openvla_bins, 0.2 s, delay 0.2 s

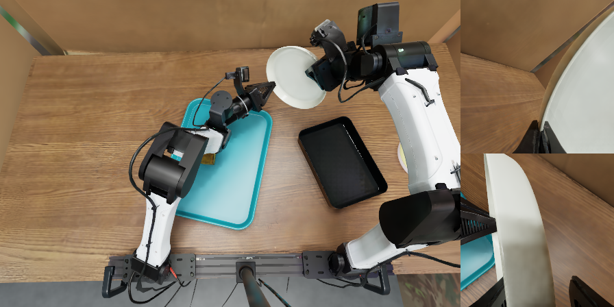R 216 -214 632, -31 -26 91, 78 -61 9, 42. L 121 -204 747, 81 -58 12, 33 28 -90, 3. Camera 788, -2 -33 -94

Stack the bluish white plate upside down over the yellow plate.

128 128 128 128 128 128 116 128 128 128 128 128 128 0
